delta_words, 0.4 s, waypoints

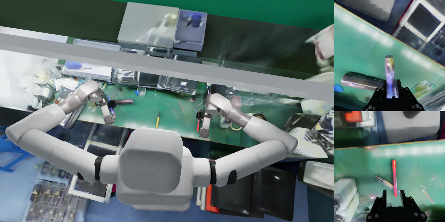R 213 1056 296, 0 100 1, -97 0 24, 32. L -343 1072 365, -1 100 0, -93 -1 -37, 23. Camera 1139, 0 95 31, 100 0 0

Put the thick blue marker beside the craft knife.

R right 0 close 1 L right 145 down 5 near 16 cw 27 close 23
